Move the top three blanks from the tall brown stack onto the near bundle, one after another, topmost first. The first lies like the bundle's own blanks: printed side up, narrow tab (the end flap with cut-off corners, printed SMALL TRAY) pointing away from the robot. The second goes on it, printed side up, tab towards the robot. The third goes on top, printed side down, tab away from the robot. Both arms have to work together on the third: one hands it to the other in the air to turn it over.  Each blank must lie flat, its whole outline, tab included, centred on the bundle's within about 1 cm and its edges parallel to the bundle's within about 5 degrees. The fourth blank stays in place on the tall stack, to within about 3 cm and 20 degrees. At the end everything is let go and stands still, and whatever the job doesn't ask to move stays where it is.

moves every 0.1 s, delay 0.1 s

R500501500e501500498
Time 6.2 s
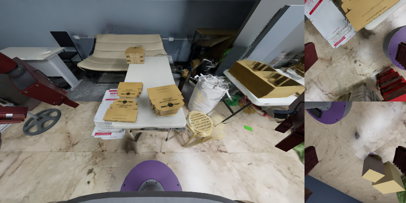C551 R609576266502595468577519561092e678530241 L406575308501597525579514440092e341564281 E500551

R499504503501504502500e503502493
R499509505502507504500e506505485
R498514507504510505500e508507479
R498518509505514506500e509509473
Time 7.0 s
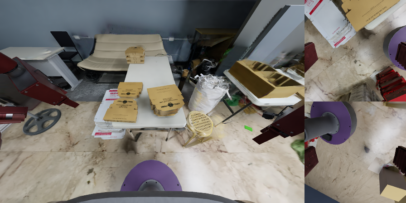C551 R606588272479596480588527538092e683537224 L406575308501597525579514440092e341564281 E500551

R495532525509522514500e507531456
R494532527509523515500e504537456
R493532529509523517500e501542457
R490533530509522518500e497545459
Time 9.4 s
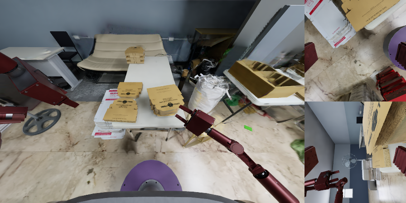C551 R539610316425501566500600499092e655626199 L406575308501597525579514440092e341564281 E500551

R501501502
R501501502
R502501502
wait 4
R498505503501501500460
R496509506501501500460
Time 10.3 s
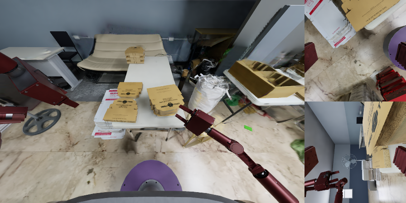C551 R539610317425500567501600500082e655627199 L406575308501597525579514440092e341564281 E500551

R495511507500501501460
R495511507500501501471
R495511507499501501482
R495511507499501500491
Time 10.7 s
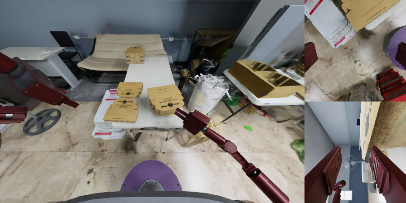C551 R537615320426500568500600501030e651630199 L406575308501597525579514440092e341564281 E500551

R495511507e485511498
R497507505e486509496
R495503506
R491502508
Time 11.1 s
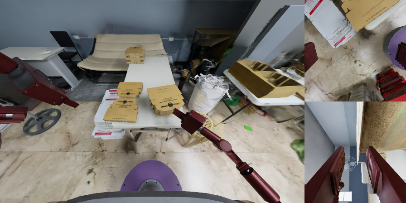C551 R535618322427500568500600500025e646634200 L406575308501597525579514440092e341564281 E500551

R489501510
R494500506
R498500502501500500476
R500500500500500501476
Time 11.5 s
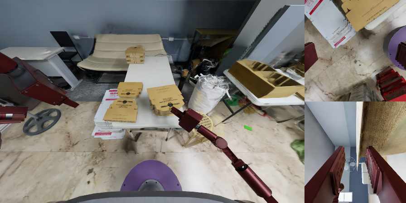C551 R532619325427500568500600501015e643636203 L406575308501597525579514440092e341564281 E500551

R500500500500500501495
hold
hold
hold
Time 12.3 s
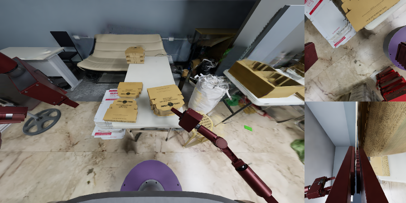C551 R532617325427500568499600500001e643636203 L406575308501597525579514440092e341564281 E500551

R500486500
R500485500
R500485500
R500486500
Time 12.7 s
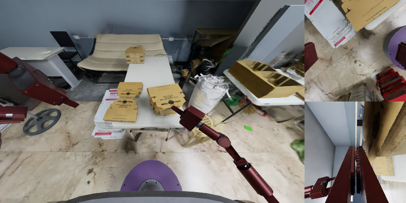C551 R532611325427500568500600500001e642637204 L406575308501597525579514440092e341564281 E500551

R500486500
R500485500
R500486500e488506501
R500486500e488506501
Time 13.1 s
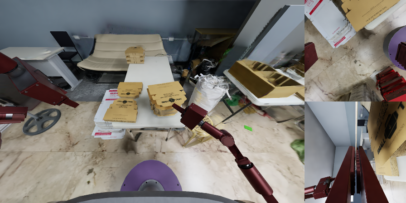C551 R532606325427500568500600500001e640638205 L406575308501597525579514440092e341564281 E500551

R500485500
R500485500
R500491500
R500497499
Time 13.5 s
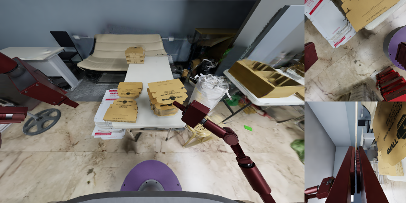C551 R533600325427500568500600500001e636640206 L406575308501597525579514440092e341564281 E500551

hold
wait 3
R498501501499499499500e498501504
R495504504497496499500e496503511
R492506506496492499500e493504519
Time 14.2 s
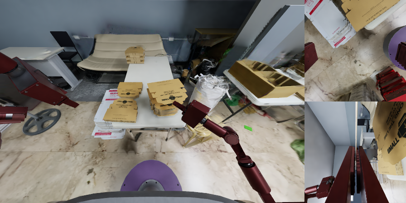C551 R532600325426501567501600499001e635640208 L406575308501597525579514440092e341564281 E500551

R489505505495487498500e490505527
R486500502496483498500e488505534
R485492497497480500500e487504537
R487485490499478501500e486502539
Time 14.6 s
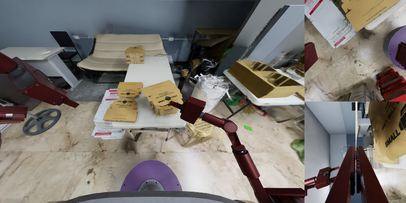C551 R527602326414508550505600493001e631642219 L406575308501597525579514440092e341564281 E500551

R490478485501477502500e486500538
R493474482503478504500e487498536
R497473481505481504500e489497530
R500478483504485503500e491497524
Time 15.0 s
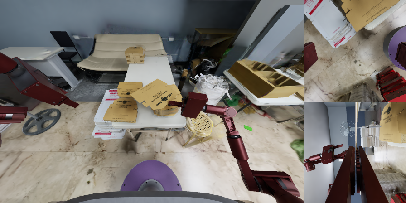C551 R523594319402504520504600496001e626642234 L406575308501597525579514440092e341564281 E500551

R501485490503491502500e494498515
R501494497501496501500e498499506
hold
hold
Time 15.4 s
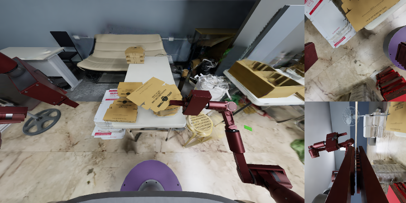C551 R524589316400501509501600500001e624641240 L406575308501597525579514440092e341564281 E500551

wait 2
R498500499500498500500e497501502
R494502497500493500500e489500511
R490502494499487500500e479499522
R487501489498481500500e471497531
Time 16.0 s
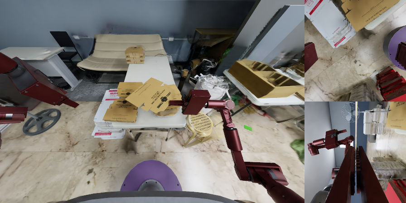C551 R522590315400502502502600499001e620641244 L406575308501597525579514440092e341564281 E500551

R485499484499477501500e465493537
R487496481500475501500e463490539
R490494479501474501500e463486538
R493494480501476501500e467485534
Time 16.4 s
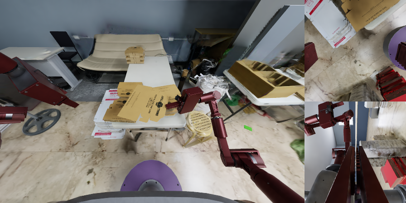C551 R517590308405501468502600498001e607638258 L405575308501597525579514440092e341564281 E500551

R496494483501480501500e473487525
R499496489501488501500e483491515
R499498496501495500500e494496506
hold
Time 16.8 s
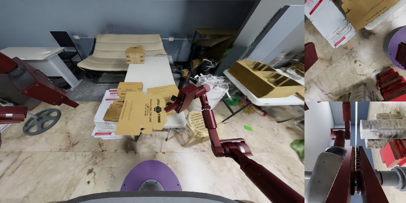C551 R516588302415501447501600500001e597634267 L405575308501597525579514440092e341564281 E500551

hold
hold
hold
L504503499499501498500e501503500
L516511497494503493500e503514501
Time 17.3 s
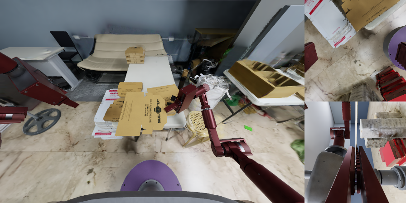C551 R516588302416501446501600500001e597633268 L406575308501597524579514440092e341565281 E500551

L532522493489505486500e506527501
L547529488484507479500e509541499
L556530483479507473500e512552495
L561525480476505469500e514560489
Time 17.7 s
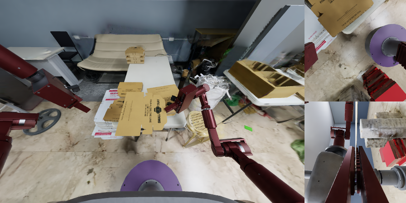C551 R516588302416501446501600500001e597633268 L421584304526596506573484434092e344578280 E500551

L562518480473503465500e516565482
L558509483472500463500e517568473
L549501490471495463500e517567465
L538496499471492464500e517562458
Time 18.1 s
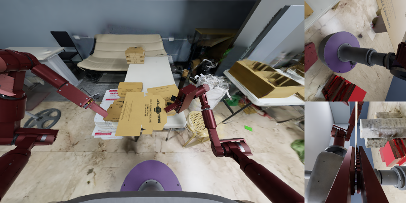C551 R516588302416501446501600500001e597633268 L446589297570566473548428450092e350603271 E500551

L526495509473489466500e516555454
L514497516475488471500e515546455
L505500518478489477500e513535460
L500502517484491483500e510525468
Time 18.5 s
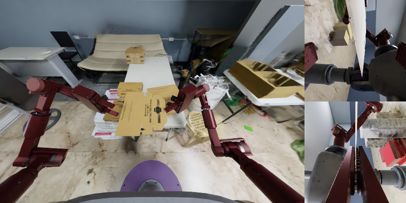C551 R516588302416501446501600500001e597633268 L455587302594516470512402487092e356624255 E500551

L498503511491494491500e506514480
L499502504496497497500e502506491
hold
hold
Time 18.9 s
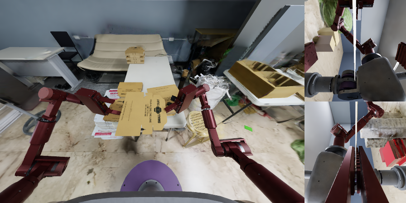C551 R516588302416501446501600500001e597633268 L455588306597501476501400499092e359630247 E500551

hold
hold
L504502496500500500460
L508504493500500499460
L510505492500500499468
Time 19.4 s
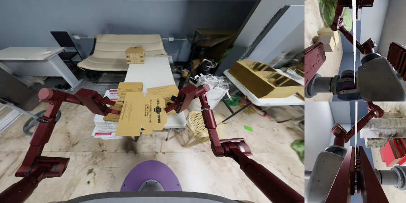C551 R516588302416501446501600500001e597633268 L456588305597500477500400500064e359631246 E500551

L508503494500500500483
L509501496500500500489
Re492502498 L511500497500500500494
Re490502498 L511500497
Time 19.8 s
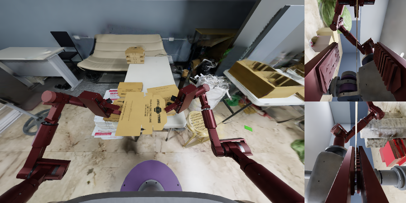C551 R516588302416501446501600501001e597633268 L460589302597500477500400499038e361632245 E500551

L509500497
L504500498500500500463
L501500500500500500463
L500500500500500500484
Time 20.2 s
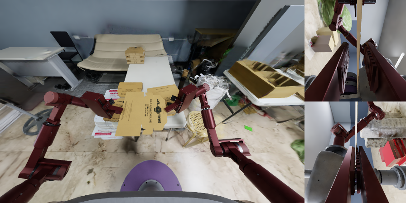C551 R516588302416502446501600501001e595633267 L463589301597500476500400499008e362633245 E500551

hold
hold
hold
R500500500500500500528
R500500500500500500528
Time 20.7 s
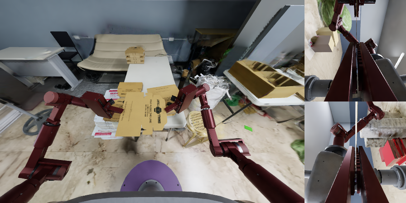C551 R516588302416502446502600501008e595633267 L463589301597500476500400499001e362633245 E500551

R500500500500500500512
hold
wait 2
R504500502
R507499504
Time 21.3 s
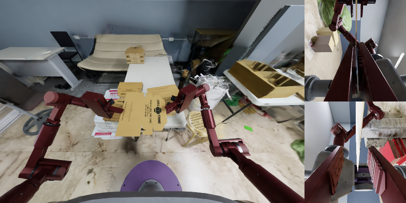C551 R516588302416502446502600501028e595633268 L463589301597500476500400499001e362633245 E500551

R507499505
R506499504
R504500502
R503494502 L500497500
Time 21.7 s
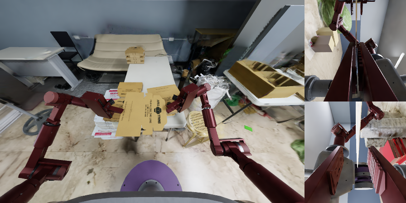C551 R518588304416501446502600500028e596633268 L463589301597500476500400499001e362633245 E500551

R504489503e495496505 L500493500
R505487503e495496506 L500491500
R505487503 L500490500
R503491502 L500493501
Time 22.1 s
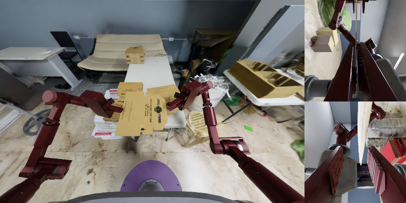C551 R520584305416501446501600500028e595631270 L463587301597500476500400500001e362632246 E500551

R501496501 L500498501
hold
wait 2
R500502501500503500500e503504494
R502505505499511501500e510512482
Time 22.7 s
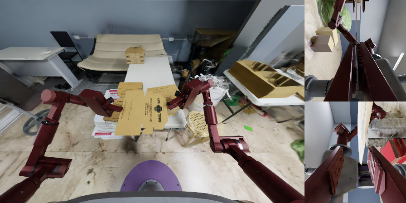C551 R521582305415501447501600501028e596631270 L463585301597500476500400499001e362632247 E500551

R506510510497519501500e520522466
R512514514497526501500e528526452
R519516515498531500500e533527441
R524515512499532499500e535523434
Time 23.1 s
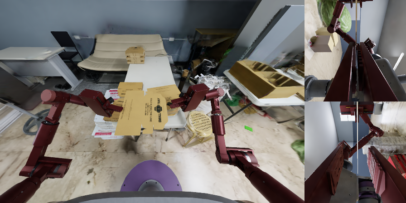C551 R524585310403498475499600498028e604639256 L463585301597500476500400499001e362632247 E500551

R526512507500530499500e534516434
R525508503501525498500e531509440
R520504499502519498500e524504453
R512501498502512498500e515501471
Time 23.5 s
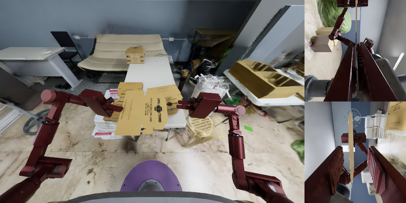C551 R534589313401499515499600499028e616645232 L463585301597500476500400499001e362632247 E500551

R505501499500504499500e506500488
hold
hold
hold
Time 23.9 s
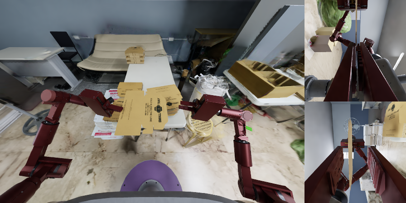C551 R536589312402501522501600500028e619646225 L463585301597500476500400499001e362632247 E500551

hold
R497502502501503501500e493503493
R491508508501510503500e476509475
R488515514501518505500e456513454
R494521519501526506500e439510435
R507527521500532504500e429501423
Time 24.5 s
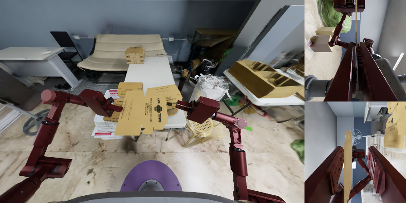C551 R533593317409495540496600503028e607648212 L463585301597500476500400499001e362632247 E500551

R522532519498535501500e426489421
R534533513496534498500e432479428
R536530506495528496500e445476444
R526520501496518496500e466482467
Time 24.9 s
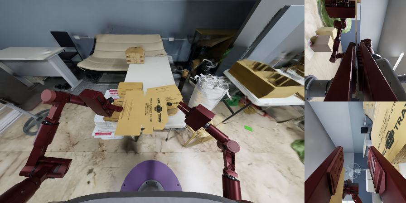C551 R543605325437496578497600502028e580645184 L463585301597500476500400499001e362632247 E500551

R511509499498507498500e487492487
R502502500
hold
hold
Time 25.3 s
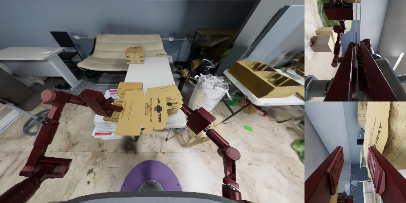C551 R547609325446500584500600500028e573641176 L463585301597500476500400499001e362632247 E500551

hold
L501500500500499499500e501501498
L505501502500497497500e503505492
L510503506500495494500e505509486
L513504509500491491500e508512478
L515506511500488489500e510516470
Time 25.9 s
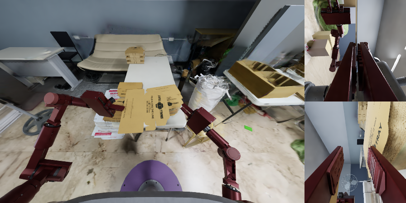C551 R547609325446500584500600500028e573641176 L466586303598494482493400499001e363634242 E500551

L515509514499485488500e512517463
L512512517499482488500e514517457
L509515519499479489500e515516451
L504519521498476490500e517513446
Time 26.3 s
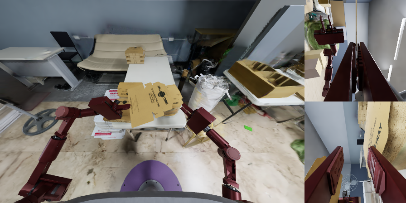C551 R547609325446500584500600500028e573641176 L471590310597477506477403495001e368641227 E500551

L497524522497473492500e518510441
L489529521496471494500e518506438
L482534519495470496500e518501437
L475539516493470499500e519496437
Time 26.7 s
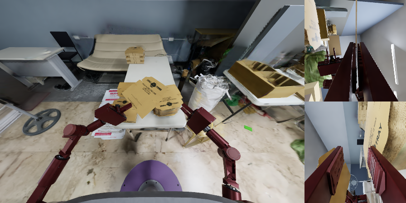C551 R547609325446500584500600500028e573641176 L469600320584468544471405486001e375644203 E500551

L469543511492470502500e519492439
L464546505492471505500e518487441
L461546499490473506500e517484445
L461545494490476507500e516482450
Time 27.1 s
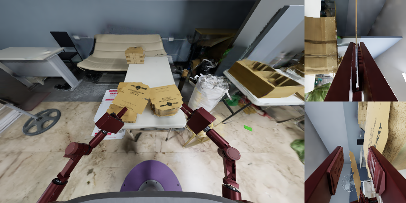C551 R547609325446500584500600500028e573641176 L455617324558477578482403485001e383641179 E500551

L462542490490478508500e514481457
L465537487490481508500e512482463
L470530487492486507500e510484470
L478522489494490506500e507488479
